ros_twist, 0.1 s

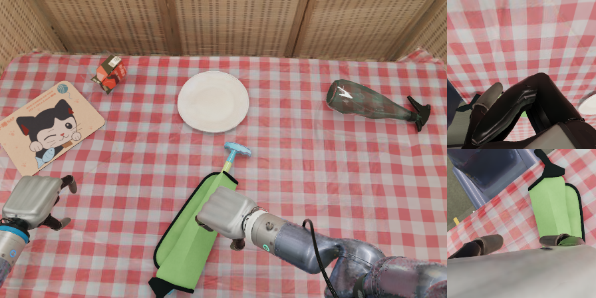R 325 -26 175, -41 6 -91, 55 81 -19, 47, tips -7 89 121, -20 128 144, -26 79 95, -37 81 73, -56 79 71. L 383 309 136, 3 -42 -91, 100 -5 5, 53, tips 16 85 125, 31 131 140, 29 79 81, 42 79 67, 57 78 57. Camera 248 -13 861, 36 -1 -93, 3 -100 3

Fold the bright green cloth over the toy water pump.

right_twist: {linear: {x: -0.002, y: -0.104, z: 0.002}, angular: {x: 0.08, y: -0.19, z: -0.06}}
right_gripper: {position: 0.055}
right_thumb: {thumb_x: 0.000, thumb_y: 0.000, thumb_z: 0.000}
right_index: {index_x: 0.000, index_y: 0.000, index_z: 0.000}
right_middle: {middle_x: 0.000, middle_y: 0.000, middle_z: 0.000}
right_ring: {ring_x: 0.000, ring_y: 0.000, ring_z: 0.000}
right_little: {little_x: 0.000, little_y: 0.000, little_z: 0.000}
left_twist: {linear: {x: 0.000, y: 0.000, z: 0.000}, angular: {x: 0.00, y: 0.00, z: 0.00}}
left_gripper: {position: 0.058}
left_thumb: {thumb_x: 0.000, thumb_y: 0.000, thumb_z: 0.000}
left_index: {index_x: 0.000, index_y: 0.000, index_z: 0.000}
left_middle: {middle_x: 0.000, middle_y: 0.000, middle_z: 0.000}
left_ring: {ring_x: 0.000, ring_y: 0.000, ring_z: 0.000}
left_little: {little_x: 0.000, little_y: 0.000, little_z: 0.000}
